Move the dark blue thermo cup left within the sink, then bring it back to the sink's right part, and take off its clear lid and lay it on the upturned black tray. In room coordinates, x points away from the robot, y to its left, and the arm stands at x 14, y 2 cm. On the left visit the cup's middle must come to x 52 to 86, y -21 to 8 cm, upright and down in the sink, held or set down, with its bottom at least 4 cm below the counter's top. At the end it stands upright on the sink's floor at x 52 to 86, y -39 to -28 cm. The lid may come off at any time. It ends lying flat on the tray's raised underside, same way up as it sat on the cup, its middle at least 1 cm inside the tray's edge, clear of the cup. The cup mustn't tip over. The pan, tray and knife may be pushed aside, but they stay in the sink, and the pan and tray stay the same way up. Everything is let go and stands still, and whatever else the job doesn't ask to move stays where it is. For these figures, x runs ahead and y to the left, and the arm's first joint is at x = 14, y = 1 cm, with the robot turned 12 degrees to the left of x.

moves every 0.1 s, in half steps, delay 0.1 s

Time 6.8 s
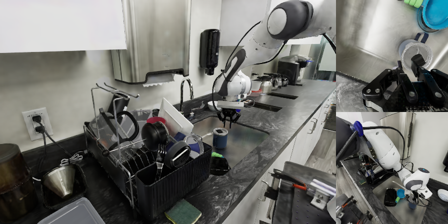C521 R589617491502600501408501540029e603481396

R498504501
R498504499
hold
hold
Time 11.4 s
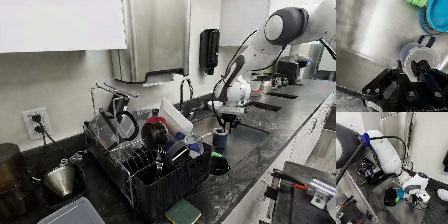C521 R589625489500600500408500539029e603485399

R500500500500500500470
R500500500500500500474
R500500500500500500483
R500500500500500500491
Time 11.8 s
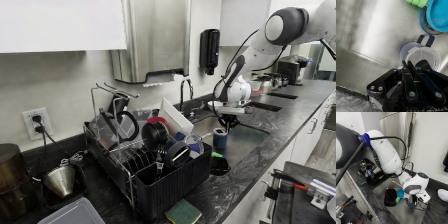C521 R589625489500600500408500539009e603485399

R500500500501500498491
R500500500501500498491
hold
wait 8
R502490501
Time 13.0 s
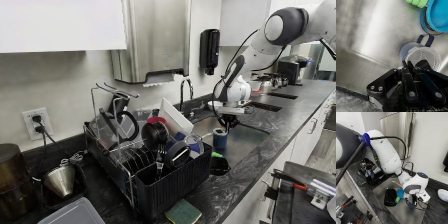C521 R589625489500600500408500539008e603485398

R501478502
R502458501
R502440501
R491436473500504500491
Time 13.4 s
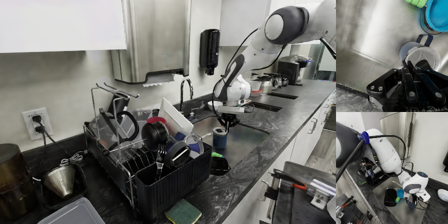C521 R589623490500600501408500539008e603484397

R479438445498506499491
R480458443496506499491
R476474427496506499491
R473488421498508499491
